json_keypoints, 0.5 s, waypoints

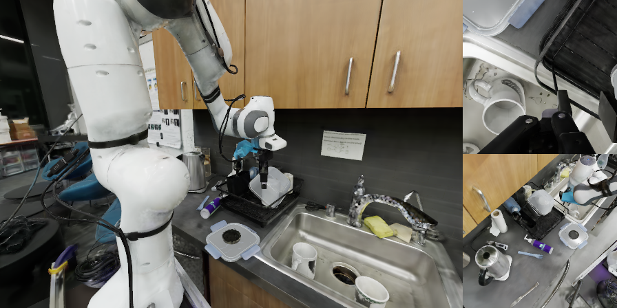R 469 37 337, 13 3 -99, 77 63 12, 30. Camera -97 -399 638, 65 72 -24, 74 -67 -1
{"arm": {"points": [454.0, 33.4, 455.8, 449.9, 21.6, 333.9, 488.1, 52.9, 339.8]}}

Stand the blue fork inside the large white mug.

{"arm": {"points": [434.9, 183.1, 511.7, 435.8, 167.2, 390.1, 453.0, 213.9, 394.4]}}
